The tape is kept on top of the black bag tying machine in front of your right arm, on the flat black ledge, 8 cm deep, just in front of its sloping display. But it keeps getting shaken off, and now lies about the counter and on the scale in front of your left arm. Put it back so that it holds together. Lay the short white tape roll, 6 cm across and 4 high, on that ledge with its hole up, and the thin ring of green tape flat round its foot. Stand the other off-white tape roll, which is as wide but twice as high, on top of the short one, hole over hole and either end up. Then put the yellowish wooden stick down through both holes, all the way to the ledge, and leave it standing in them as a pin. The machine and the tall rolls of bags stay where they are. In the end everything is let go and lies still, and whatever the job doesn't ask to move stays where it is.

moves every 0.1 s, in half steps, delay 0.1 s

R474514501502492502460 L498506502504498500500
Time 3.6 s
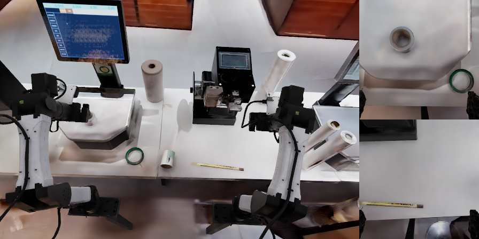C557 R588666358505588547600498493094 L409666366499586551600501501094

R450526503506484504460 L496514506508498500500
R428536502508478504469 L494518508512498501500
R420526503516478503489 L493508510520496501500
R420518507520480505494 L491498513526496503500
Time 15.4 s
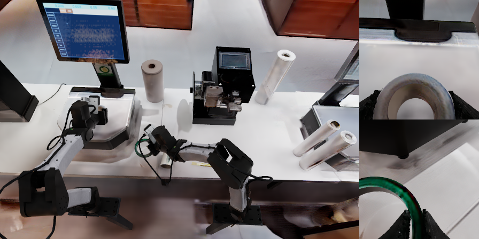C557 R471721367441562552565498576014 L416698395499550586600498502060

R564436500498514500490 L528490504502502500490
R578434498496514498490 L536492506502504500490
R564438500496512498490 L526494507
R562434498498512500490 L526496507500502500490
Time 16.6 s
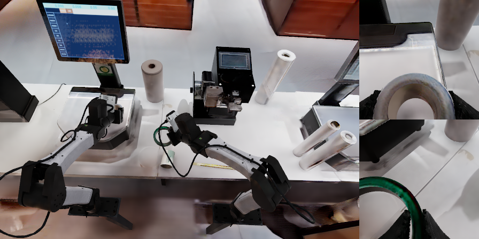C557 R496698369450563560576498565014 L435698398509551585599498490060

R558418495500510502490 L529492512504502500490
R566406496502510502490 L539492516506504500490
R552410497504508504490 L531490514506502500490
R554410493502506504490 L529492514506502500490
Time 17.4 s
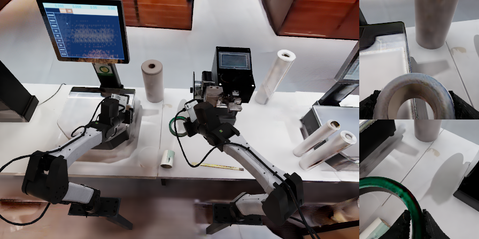C557 R516681372461563567585497552014 L448700400517553583598499481060

R551420479500500502490 L531494514508502498490
R561410480500504502490 L539498516508504498490
R551420479 L531496514506504498490
R549420475502500504490 L529496514506504498490
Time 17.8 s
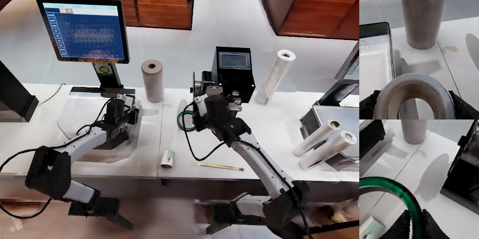C557 R524674373464564568588497548014 L453701400520552583597499478060

R551422473500498502490 L531496516508504498490
R563414478500500502490 L543500514508506498490
R547424475 L533500512506504498490
R545432475500498502490 L531500512506504498490
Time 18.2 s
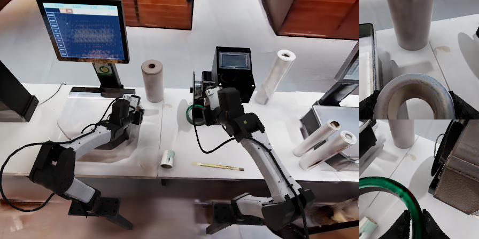C557 R534663374468562571590497543014 L460704401524552582596499473060

R547438475498498502490 L531500514508504498490
R559428481498500502490 L539506516508506498490
R543440484 L533504512506506498490
R539452488496496502490 L537506514506506498490
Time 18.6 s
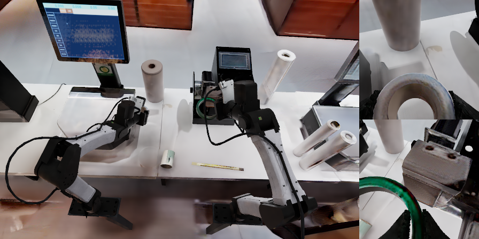C557 R544653375472561574593497538014 L465707402527552581595499469060

R543460490494496502490 L543508514508508498490
R539462490 L543510514508508498490
R542456494498498502490 L547522511506510498490
R542456496498498502490 L551524513506512498490
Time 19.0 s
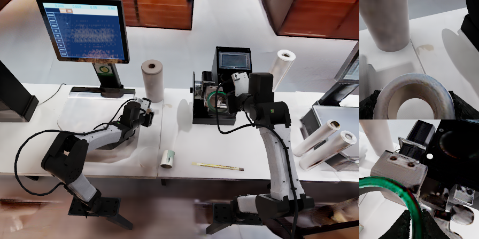C557 R554647377475562575594497534014 L472711403531552579594498465060

R553456509498508502490 L559530513508516498490
R557462515496514502490 L565536510508518498490
R553474521496522504490 L563538510508518498490
R558480527496530504490 L565538510508520498490
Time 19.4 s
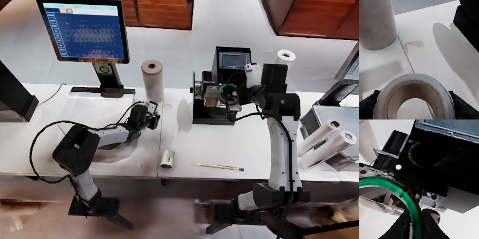C557 R564641383482561577597496526014 L479719404534553577592499460060

R556490531498536504490 L561534509508520496490
R552492531498538502490 L554528505510520495490
R546492527500534502490 L546522503508518496490
R535482516504526502490 L534506504508514496490
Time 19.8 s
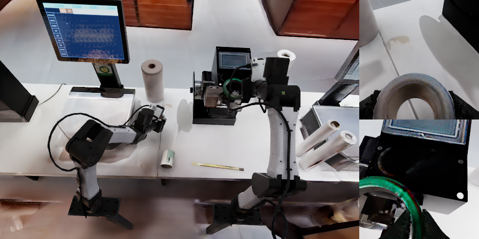C557 R571643389492564577599498512014 L486727404539553575589499454060

R529480512506522502490 L532502504508514496490
R529474512508518502490 L530502504508512496490
R527474516508516502490 L530510502506512498490
R525476519508516502490 L526514499504512500490
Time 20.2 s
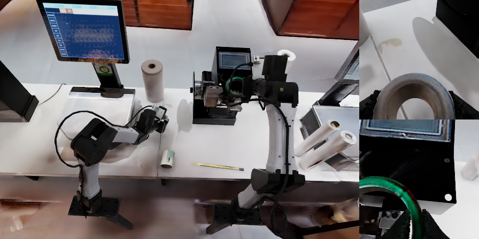C557 R575644392499565576600497503014 L490729405542551575587498451060

R521476515508514502490 L524512497504512500490
R521474513510514501490 L522508499504512498490
R521470513510512501490 L524508499504512498490
R521470513510512501490 L522508499504512498490
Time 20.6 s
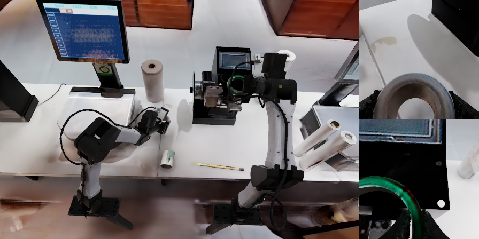C557 R577646395503566575600497499014 L492732405544551574586499450060

R517472509510510501490 L520506497504510498490
R512474503510508501490 L516502497504508498490
R508472500510506501490 L514498497504508500490
R508474500508506502490 L512498497504508500490
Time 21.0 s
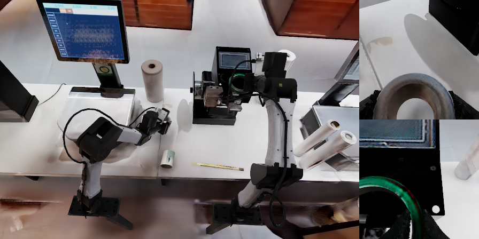C557 R578645397505565576600497496014 L493733405545551573586498448060

R508476498508506502490 L510500497502508500490
R508476498506506502490 L510500497502508500490
R506476498506504502490 L508500498502506500490
R504478498506502502490 L506502498
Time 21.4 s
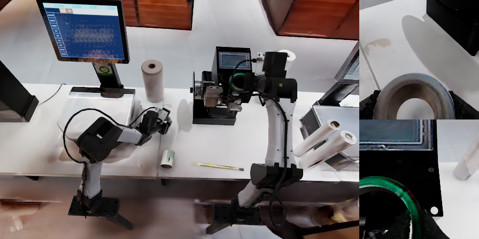C557 R579644397506564577600498494014 L494733405547550573585499447060

R502492498
hold
hold
hold
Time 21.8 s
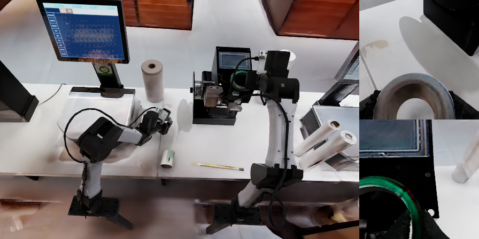C557 R580642397506562578600498493014 L495733405548550572584499445060

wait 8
R499508520 L498518500
R498514540 L498532500
R498512540 L498530500
R497514546 L498530498
R495508544 L498524500
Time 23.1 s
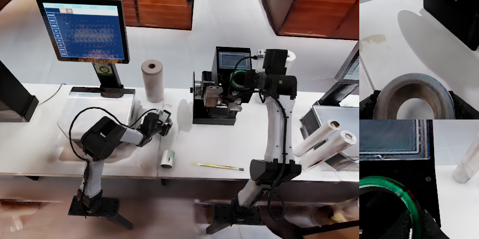C557 R580644401506564577600498493014 L495737405548551572584499445060

R495500544 L498524500
R494498536506498500490 L498522498
R494504528506498500490 L496520498
R493506520506498500490 L496518498
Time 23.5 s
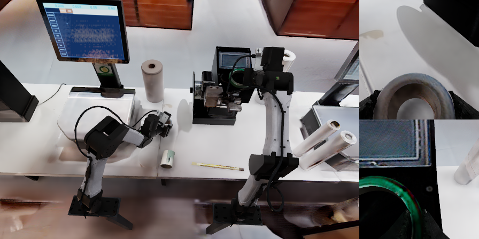C557 R580647405506564576600498493014 L495740406548550572584499445060

R491512519 L496520496
R491520515 L496522496
R490510509 L496516496
R492500504506498500490 L496516496
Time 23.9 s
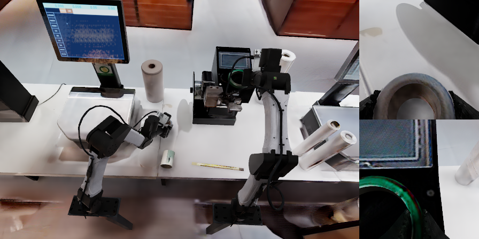C557 R580650407506565576600498493014 L495742406548550572584499445060

R492496500508498500490 L496516496
R490498499508498500490 L496518496
R490498497 L496514494
R490498497 L496508496
